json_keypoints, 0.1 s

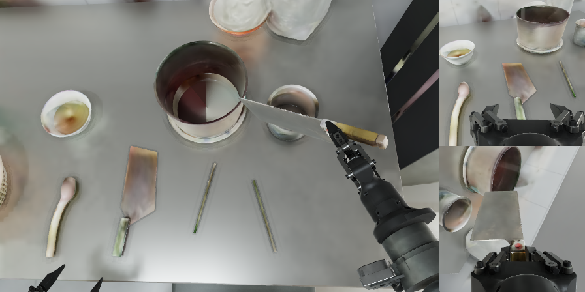R 527 -154 354, 89 31 -33, 15 48 87, 26. L 287 331 165, 76 -23 -60, -27 -96 2, 89. Camera 320 -7 878, 32 7 -94, 1 -100 -7
{"right": {"points": [419.5, -191.9, 393.5, 523.1, -165.4, 334.3, 530.0, -143.2, 374.4]}, "left": {"points": [195.7, 358.3, 238.0, 272.6, 278.5, 166.5, 302.0, 383.8, 164.2]}}

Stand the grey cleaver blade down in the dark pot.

{"right": {"points": [432.5, -160.0, 387.2, 540.0, -127.9, 343.4, 541.5, -116.7, 360.0]}}
